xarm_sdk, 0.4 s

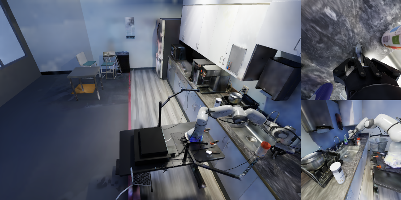R 615 -435 14, -15 -14 -98, -68 73 0, 21. Camera -796 -1037 1280, 16 81 -56, 98 -19 0
arm.set_servo_cartesian([615.1, -434.9, 14.5, -180.0, -11.8, -137.0])
arm.set_gripper_position(201)

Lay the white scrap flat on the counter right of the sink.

arm.set_servo_cartesian([614.1, -434.2, 17.2, -180.3, -12.2, -136.9])
arm.set_gripper_position(357)
